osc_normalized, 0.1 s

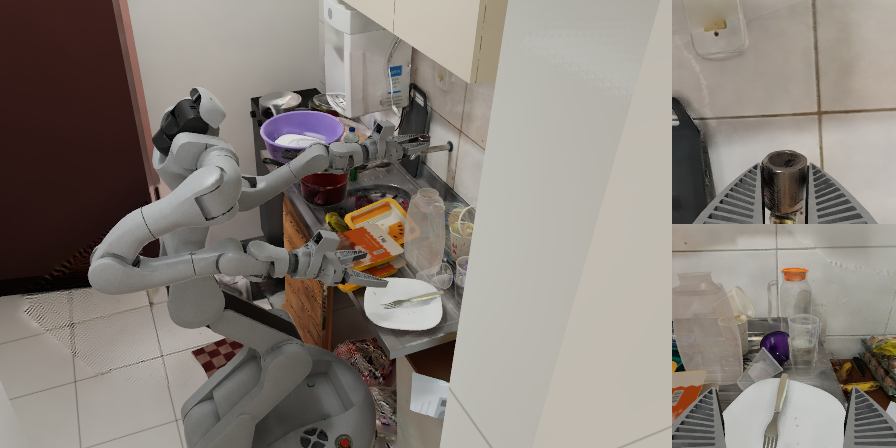R 359 -254 184, 93 1 -36, 1 -100 -1, 119. L 746 215 268, 97 20 -12, 19 -98 -9, 40. Camera -221 -1446 1234, 30 77 -56, 93 -37 0

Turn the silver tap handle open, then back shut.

[0.000, 0.000, 0.000, 0.000, 0.000, 0.000, -0.98, -0.004, 0.005, 0.000, -0.006, -0.006, 0.000, -0.13]
